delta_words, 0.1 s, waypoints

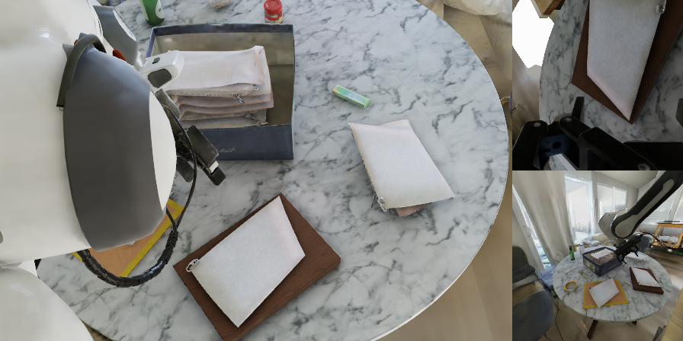R -141 703 451, 48 80 -37, -64 60 48, 88. Camera 869, -7 83 55, 100 9 0

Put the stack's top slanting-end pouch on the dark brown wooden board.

R left 1 up 3 near 14 tipaway 0 open 1
